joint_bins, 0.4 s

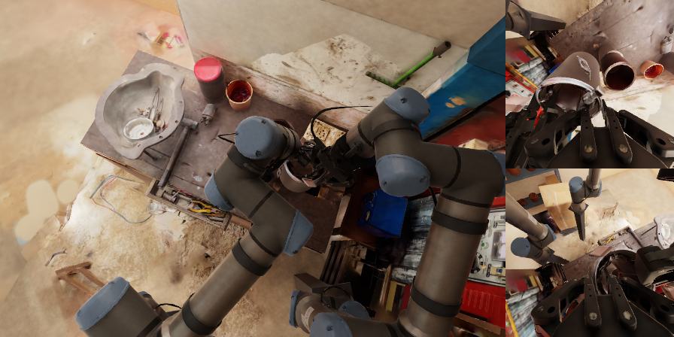R joints 73 -87 61 -45 -71 -144, 436 -212 508, -18 40 -90, 85 52 7, 24. L joints 40 -72 55 -97 -97 -176, 527 -174 511, 19 -40 -90, 85 53 -6, 25. Camera 291 -17 1248, 26 -4 -97, -15 -99 0

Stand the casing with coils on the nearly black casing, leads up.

130 133 122 128 129 130 0 131 132 122 131 127 131 0
